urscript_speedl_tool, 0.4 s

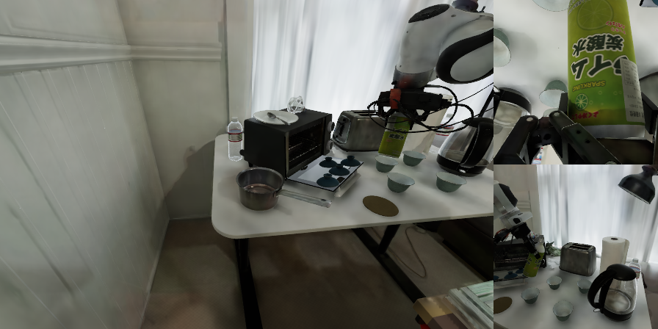R 535 216 685, 34 89 31, -76 6 65, 65. Camera 433, 1 48 88, 100 -1 0

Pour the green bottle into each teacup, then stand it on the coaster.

speedl(in_tool([-0.210, -0.103, 0.113, 0.33, 0.19, 0.16]), a=5)
rq_move(180)
